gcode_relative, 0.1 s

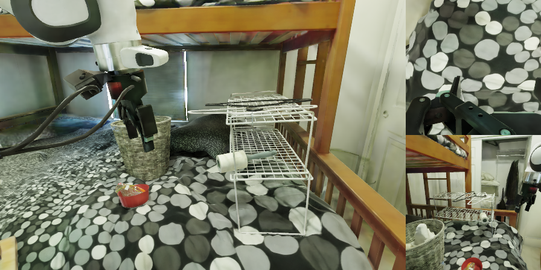R 407 -48 332, 15 5 -99, 3 100 6, 89. Camera 218 -503 505, 60 74 -30, 78 -63 0

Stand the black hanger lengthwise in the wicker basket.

G91 G1 X4.0 Y4.9 Z3.6 A-0.4 B-0.5 C0.4 S88.6
